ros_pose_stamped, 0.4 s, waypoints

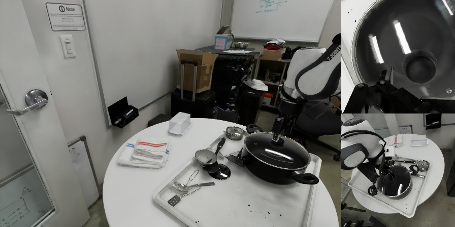R 521 -143 169, -1 0 -100, 20 98 0, 87. Camera 408 611 593, 62 -64 -46, -72 -70 1
pose: {position: {x: 0.5206, y: -0.1435, z: 0.1693}, orientation: {x: -0.101, y: -0.995, z: 0.000, w: 0.003}}
gripper: {position: 0.0871}

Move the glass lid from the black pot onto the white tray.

pose: {position: {x: 0.5233, y: -0.1446, z: 0.1517}, orientation: {x: -0.099, y: -0.995, z: -0.001, w: 0.003}}
